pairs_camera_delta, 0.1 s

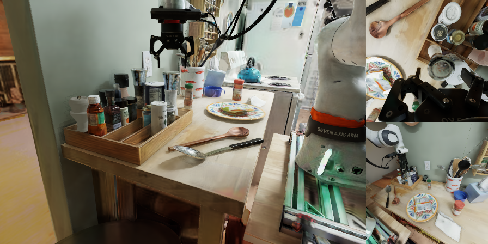R -38 -189 735, -2 94 34, -100 -1 -1, 88. Camera 293, 3 -94 -35

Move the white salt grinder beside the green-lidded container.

position x=-2 y=+16 z=+5 rotation rx=+0.5 ry=-0.4 rz=+1.1 grip=+1
